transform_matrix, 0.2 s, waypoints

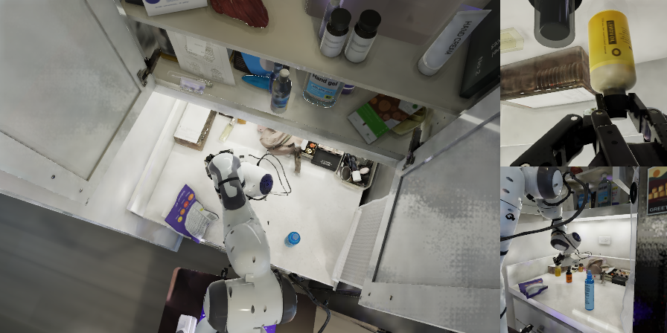R 620 226 134, 34 69 -64, -89 46 3, 27. Camera 224 -11 1433, 29 6 -95, 19 -98 0
matrix: -0.315 -0.887 0.337 0.620 -0.559 0.460 0.690 0.226 -0.767 0.029 -0.641 0.134; gripper: 0.027

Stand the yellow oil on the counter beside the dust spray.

matrix: -0.309 -0.879 0.363 0.623 -0.567 0.476 0.672 0.221 -0.764 0.002 -0.646 0.119; gripper: 0.000
